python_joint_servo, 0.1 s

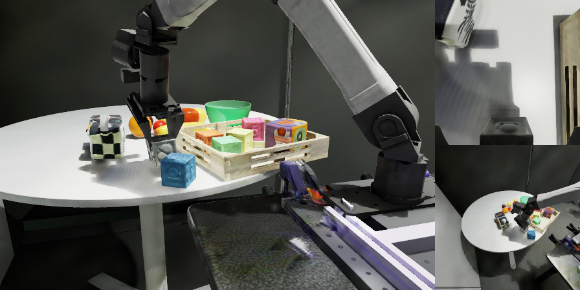R joints 44 129 101 -47 11 28, 336 306 64, 31 3 -95, 24 -97 4, 44. Camera -369 356 278, 93 -23 -29, -24 -97 0
arm.servo_j([0.764, 2.256, 1.760, -0.822, 0.189, 0.495])
arm.gripper.move(0.044)

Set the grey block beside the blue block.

arm.servo_j([0.780, 2.205, 1.781, -0.816, 0.096, 0.245])
arm.gripper.move(0.000)
